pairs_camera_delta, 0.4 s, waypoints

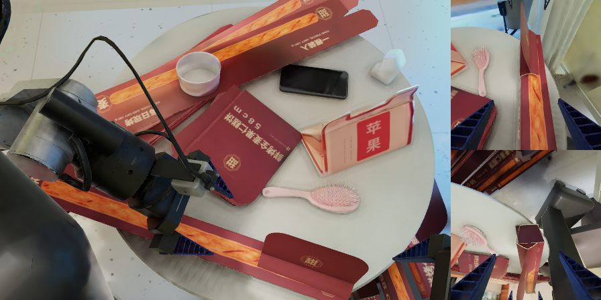R 251 210 630, -38 25 89, -33 86 -38, 95. L -11 113 663, 75 51 43, -32 84 -43, 95. Camera 777, 0 -43 -90

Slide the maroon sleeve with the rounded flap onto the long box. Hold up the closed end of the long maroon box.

done
